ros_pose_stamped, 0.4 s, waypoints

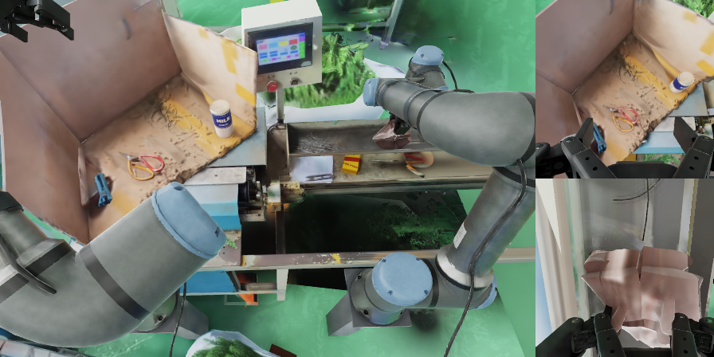R 556 -484 7, -1 0 -100, -100 0 1, 49. L 390 396 511, 48 -3 -87, -1 -100 2, 87. Camera -175 -26 860, 53 0 -85, -2 -100 -2
right_pose: {position: {x: 0.5560, y: -0.4845, z: 0.0074}, orientation: {x: 0.707, y: -0.707, z: -0.001, w: 0.004}}
right_gripper: {position: 0.0491}
left_pose: {position: {x: 0.3898, y: 0.3957, z: 0.5106}, orientation: {x: 0.968, y: -0.003, z: 0.250, w: 0.013}}
left_gripper: {position: 0.0870}

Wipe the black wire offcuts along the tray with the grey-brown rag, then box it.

right_pose: {position: {x: 0.5555, y: -0.4988, z: 0.0067}, orientation: {x: 0.707, y: -0.707, z: -0.001, w: 0.004}}
right_gripper: {position: 0.0109}
left_gripper: {position: 0.0876}
